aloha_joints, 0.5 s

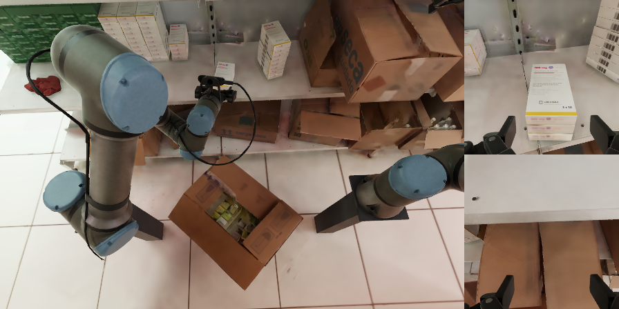R joints -74 -54 -111 -78 84 14, 372 -538 423, 49 1 -87, 0 -100 -1, 88. L joints -132 -124 -130 39 116 -17, 437 64 81, 85 -18 -50, -21 -98 0, 87. Camera -210 27 853, 42 0 -91, -4 -100 -1
[-2.298, -2.166, -2.271, 0.678, 2.021, -0.293, 0.99, -1.290, -0.939, -1.934, -1.360, 1.464, 0.245, 1.00]

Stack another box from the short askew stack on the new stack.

[-2.250, -2.234, -2.178, 0.667, 1.982, -0.263, 1.00, -1.290, -0.939, -1.934, -1.360, 1.464, 0.245, 1.00]
